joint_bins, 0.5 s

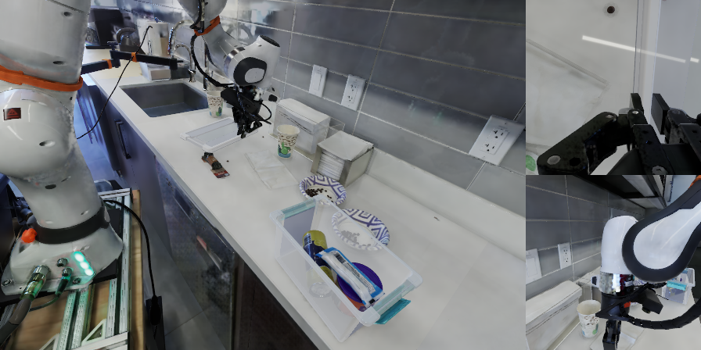R joints 10 21 21 -118 12 137 -10, 487 336 84, -14 23 -96, -48 83 27, 17. Camera 188 -511 514, 36 74 -56, 92 -38 9

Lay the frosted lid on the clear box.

107 113 126 129 124 98 73 0
